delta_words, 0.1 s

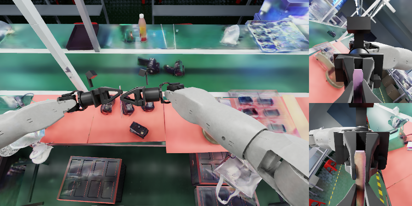R -125 505 343, -100 7 -6, 1 71 71, 10. L -140 489 359, 98 -16 14, -1 -71 -71, 10. Camera 766, 0 85 53, 100 0 0

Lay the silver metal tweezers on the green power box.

R right 0 close 10 L right 0 tipaway 0 close 10
